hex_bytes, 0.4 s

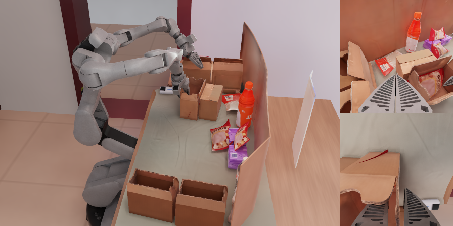R 87 1133 1846, 18 90 40, -96 7 28, 43. L 205 1020 2030, 61 68 -41, -56 0 -83, 0. Camera 1256, 0 56 83, 100 0 0

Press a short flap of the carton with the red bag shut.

73F7DE6828097FB806A01800800800800800800FFF
